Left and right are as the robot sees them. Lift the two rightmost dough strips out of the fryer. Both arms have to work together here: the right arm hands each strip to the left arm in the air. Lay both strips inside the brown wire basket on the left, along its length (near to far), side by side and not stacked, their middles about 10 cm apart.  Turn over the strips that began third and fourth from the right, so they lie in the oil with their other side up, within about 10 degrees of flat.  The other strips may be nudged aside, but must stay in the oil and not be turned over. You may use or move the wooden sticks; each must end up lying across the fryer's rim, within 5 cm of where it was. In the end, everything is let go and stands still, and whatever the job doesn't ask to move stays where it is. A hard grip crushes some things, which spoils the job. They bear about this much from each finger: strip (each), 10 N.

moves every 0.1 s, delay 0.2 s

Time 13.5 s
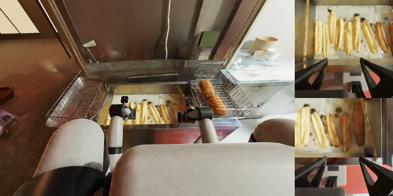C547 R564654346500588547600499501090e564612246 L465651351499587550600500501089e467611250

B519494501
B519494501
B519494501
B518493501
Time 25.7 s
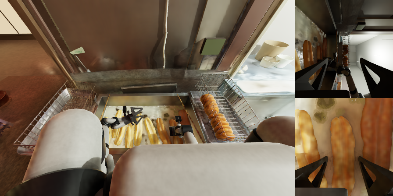C547 R553704347499591541600500503086e552615257 L488652358587500550500400500089e454609265

R502505504
R502505505
R501506504
R501506503
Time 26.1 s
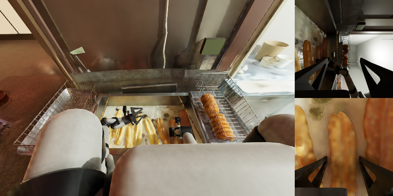C547 R553709347499591541600500503086e552614260 L488652358587500550500400500089e454609265

R501505504
R502504504
R501502504500500500495
R501500503500501500495
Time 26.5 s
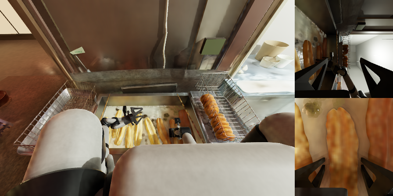C547 R553712347499591541600500503086e552613262 L488652358587500550500400500089e454609265

R501498504501501500495
R502499503501500500495
R502499502500500500495
R502499502500500500495
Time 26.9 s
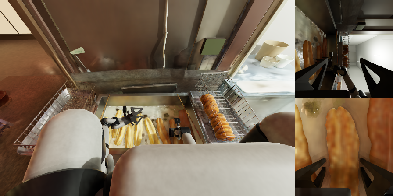C547 R553712348499591541600500502079e551613263 L488652358587500550500400500089e454609265

R502499502500500500495
R501500501500500500495
R500500500500500500495
R500500500500500500495
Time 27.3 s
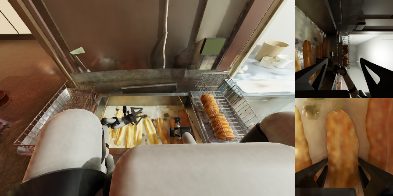C547 R553712349499591542600500502070e551613264 L488652358587500550500400500089e454609265

R500500500500500500495
R500500500500500500495
R500500500500500500495
R500485502500500503509
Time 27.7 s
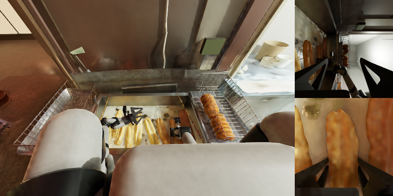C547 R553712349499591541600500502067e552613263 L488652358587500550500400500089e454609265

R500470505500500507500
R495460509501500511500
R488458508501500513500
R479463508500499517500
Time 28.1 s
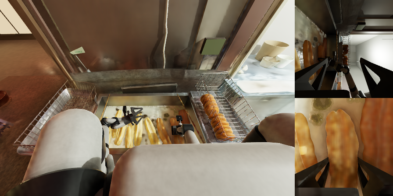C547 R554704350494591541600506501067e553614260 L488652358587500550500400500089e454609265

R472472505499499519500
R470475507500500520500
R472473510501501520500
R469472512501501520500
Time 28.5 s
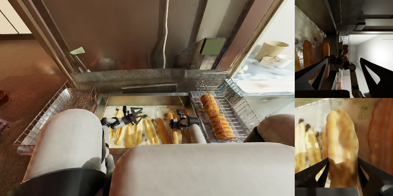C547 R547691353475588541596527502067e554614259 L488652358587500550500400500089e454609265

R468471513501500520500
R470471514501500520500
R473473513501501520500
R474477512501501521500
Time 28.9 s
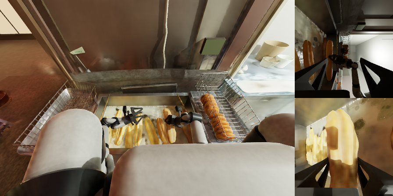C547 R534680356450576540584555501067e552614261 L488652358587500550500400500089e454609265

R474479510500500521500
R475481508500500520500
R475479510500500520500
R474479510500500521500
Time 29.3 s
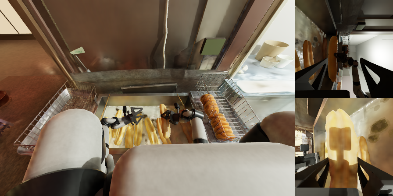C547 R525672360431559541565576500067e551613265 L488652358587500550500400500089e454609265

R475479510501500521500
R475479510501501521500
R475480510500501521500
R475479511501501521500
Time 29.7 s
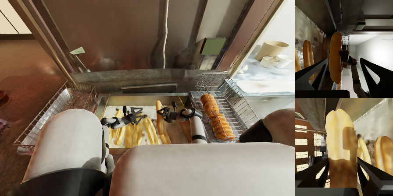C547 R515665363417538541541591499067e550611270 L488652358587500550500400500089e454609265

R476478512502501520500
R477478512501501520500
R478479511501500519500
R487485509501500512500
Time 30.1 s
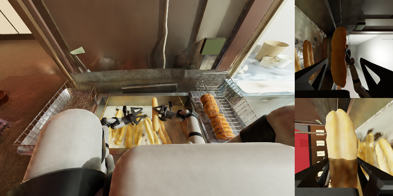C547 R506658366410514542514599498067e548609275 L488652358587500550500400500089e454609265

R495491506501501504500
R500496503
R499497502e503500500
R498499501
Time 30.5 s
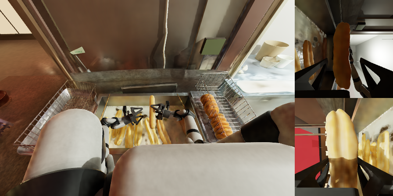C547 R501655368409502542501600498067e548607279 L488652358587500550500400500089e454609265

hold
R498500499
hold
hold
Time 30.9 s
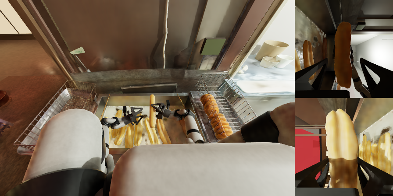C547 R502653369410501543500600499067e549607279 L488652358587500550500400500089e454609265

hold
hold
hold
hold
